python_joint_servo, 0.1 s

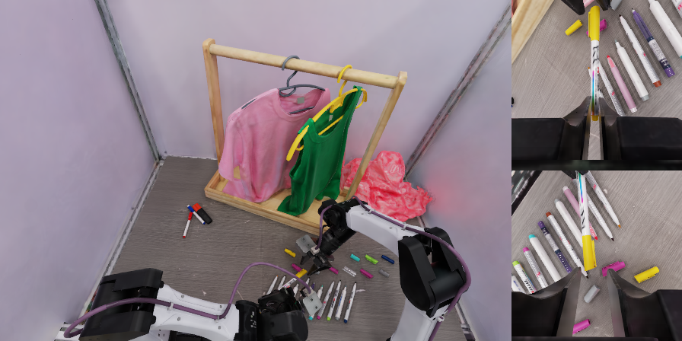R joints 23 107 73 -67 -49 -104, 233 -84 78, -43 64 -64, 83 55 -1, 32. L joints -85 86 41 -6 -45 -3, 146 4 83, 73 -38 -57, -67 -54 -51, 9. Camera -104 59 864, 68 4 -73, 7 -100 1
right.servo_j([0.407, 1.873, 1.280, -1.170, -0.853, -1.816])
right.gripper.move(0.032)
left.servo_j([-1.487, 1.503, 0.721, -0.113, -0.777, -0.045])
left.gripper.move(0.009)

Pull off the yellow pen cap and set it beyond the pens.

right.servo_j([0.483, 1.856, 1.271, -1.173, -0.850, -1.816])
left.servo_j([-1.487, 1.507, 0.723, -0.124, -0.774, -0.048])
left.gripper.move(0.000)
